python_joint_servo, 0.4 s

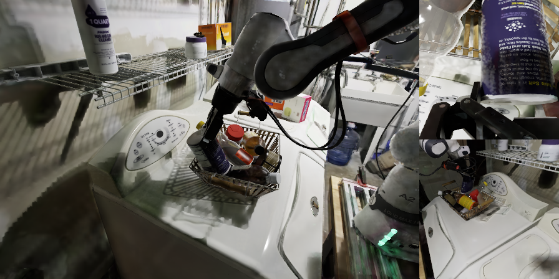R joints -48 -10 64 -134 21 151 -20, 566 166 162, 36 14 -92, -36 93 1, 88. Camera 345 629 467, 34 -79 -51, -90 -43 6
arm.servo_j([-0.844, -0.182, 1.117, -2.332, 0.367, 2.639, -0.344])
arm.gripper.move(0.088)

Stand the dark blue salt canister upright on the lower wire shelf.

arm.servo_j([-0.942, -0.080, 1.219, -2.319, 0.193, 2.692, -0.204])
arm.gripper.move(0.089)
